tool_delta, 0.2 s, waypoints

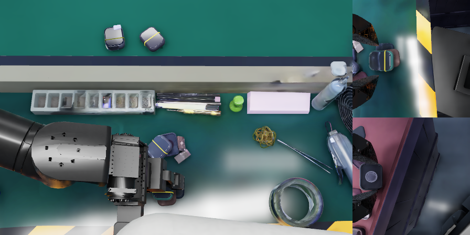R 493 1153 -288, 25 97 -5, -32 13 94, 50. L -32 818 106, 19 98 0, -98 19 4, 56. Camera 864, 0 95 30, 100 0 0

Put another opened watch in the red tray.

R500500500500500500515 L500501506500500500501
